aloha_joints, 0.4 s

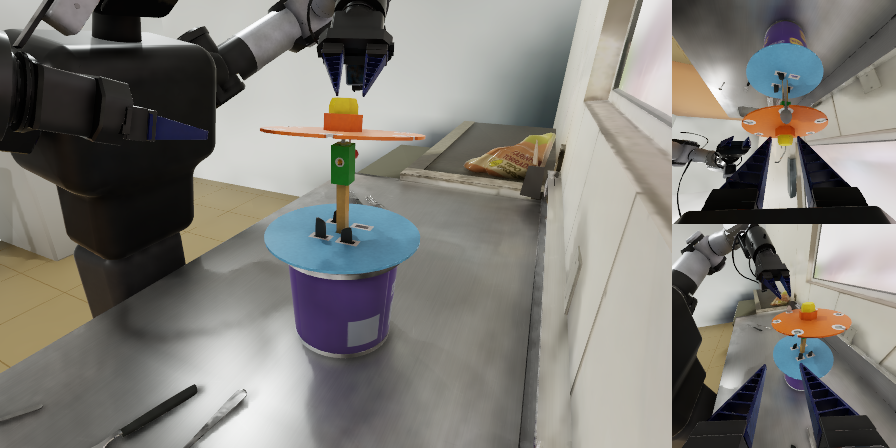R joints 22 -92 -41 -121 18 -55 22, 313 -157 339, 24 93 -26, 97 -25 0, 50. L joints 54 127 88 -102 -34 -60 126, 392 104 361, 23 -66 -71, 94 34 -1, 39. Camera 666 -477 424, -42 81 -41, 89 46 0
[0.944, 2.218, 1.541, -1.777, -0.588, -1.051, 2.202, 0.38, 0.378, -1.612, -0.721, -2.111, 0.321, -0.962, 0.390, 0.48]

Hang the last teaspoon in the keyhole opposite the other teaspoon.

[0.885, 2.212, 1.575, -1.672, -0.565, -1.183, 2.187, 0.39, 0.378, -1.612, -0.721, -2.111, 0.321, -0.962, 0.390, 0.49]
